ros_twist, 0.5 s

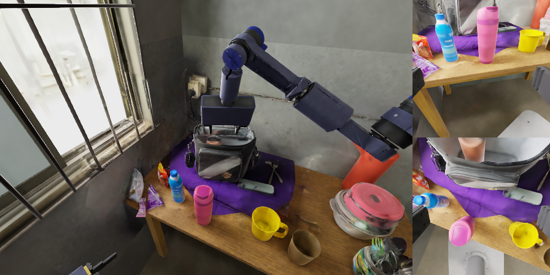R 557 -55 434, 38 -1 -93, -1 -100 0, 82. L 220 238 191, 79 -58 -21, -60 -80 0, 82. Base. Head 0 37. Camera 43 1 786, 80 1 -60, 2 -100 1

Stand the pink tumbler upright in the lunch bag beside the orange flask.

right_twist: {linear: {x: 0.000, y: 0.000, z: 0.000}, angular: {x: 0.00, y: 0.00, z: 0.00}}
right_gripper: {position: 0.082}
left_twist: {linear: {x: 0.000, y: 0.000, z: 0.000}, angular: {x: 0.00, y: 0.00, z: 0.00}}
left_gripper: {position: 0.082}
cmd_vel: {linear: {x: 0.048, y: -0.006}, angular: {z: 0.010}}
head: {pan: 0.00, tilt: 0.00}
